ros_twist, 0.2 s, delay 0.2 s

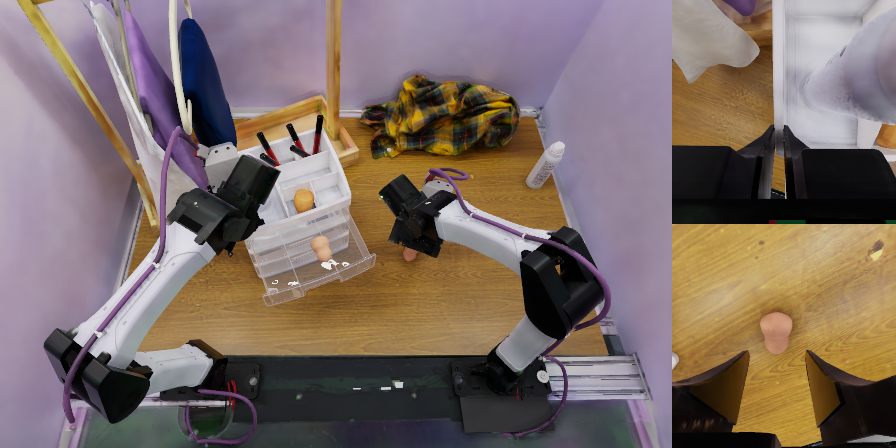R 294 -147 71, 45 -20 -87, -40 -92 1, 59. L 265 229 242, 66 26 -70, 36 -93 0, 8. Camera -160 45 958, 50 -1 -87, -1 -100 0

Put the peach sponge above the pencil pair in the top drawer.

right_twist: {linear: {x: 0.024, y: -0.008, z: -0.075}, angular: {x: 0.01, y: -0.04, z: 0.01}}
right_gripper: {position: 0.061}
left_twist: {linear: {x: 0.000, y: 0.000, z: 0.000}, angular: {x: 0.00, y: 0.00, z: 0.00}}
left_gripper: {position: 0.000}
